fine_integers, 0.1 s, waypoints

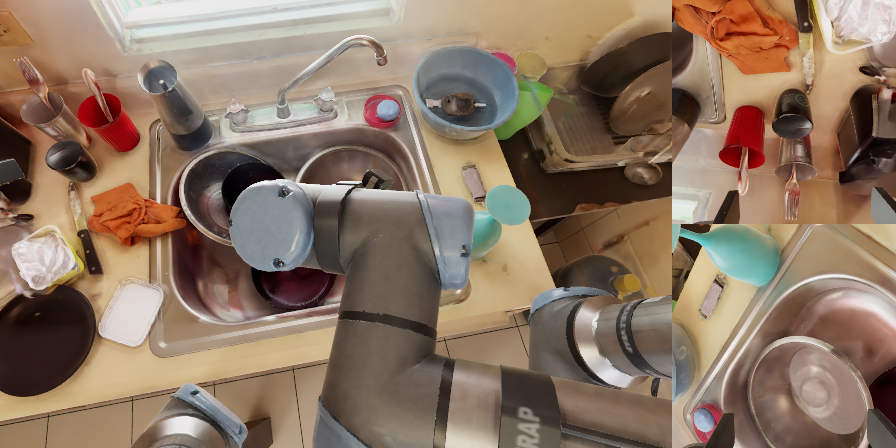R 365 -97 341, 32 -40 -86, -57 65 -51, 88. L 498 447 404, 64 8 -76, -17 99 -4, 88. Camera 146 -5 895, 36 -7 -93, -18 -98 0
36458,-9708,34069,-10044,27010,-7465,8760,49832,44708,40351,-2196,24249,281,8760

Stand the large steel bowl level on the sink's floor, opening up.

35791,-11184,36257,-10041,27033,-7396,8759,49768,44656,40389,-2174,24234,343,8757
